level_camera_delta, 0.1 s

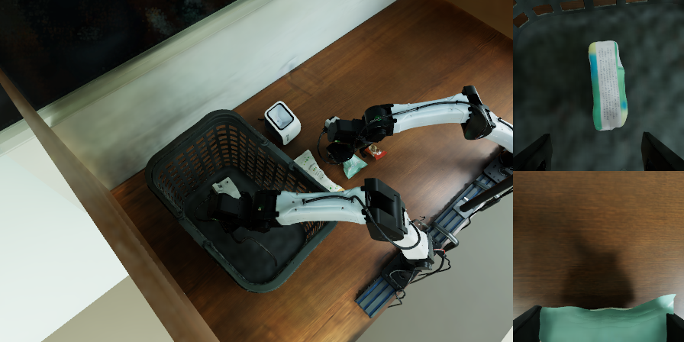R 264 982 573, -23 93 28, 75 -1 66, 69. L -86 903 333, -38 82 42, 77 3 64, 58. Camera 1011, -1 89 45, 100 1 0

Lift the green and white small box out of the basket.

R500500500500500500495 L501499501500499500499
